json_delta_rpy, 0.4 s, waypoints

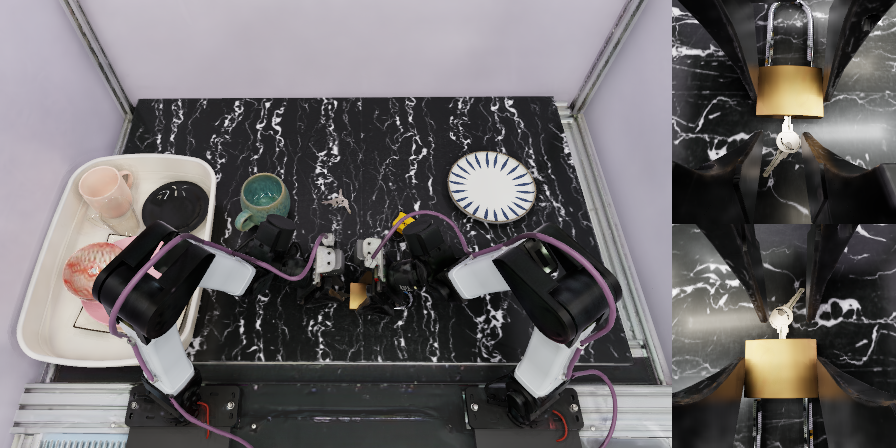R 220 -20 21, 0 87 -49, 100 -4 -6, 57. L 227 26 26, -1 -89 -45, -100 1 1, 34. Camera -176 11 962, 51 2 -86, 1 -100 -2

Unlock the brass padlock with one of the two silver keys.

{"right": {"position": {"x": -2.5, "y": -2.3, "z": -3.8}, "rotation": {"roll": -1.0, "pitch": 1.4, "yaw": -0.6}, "grip": 0.19}, "left": {"position": {"x": -4.8, "y": -0.1, "z": -2.1}, "rotation": {"roll": -0.1, "pitch": 0.1, "yaw": -0.1}, "grip": 0.34}}
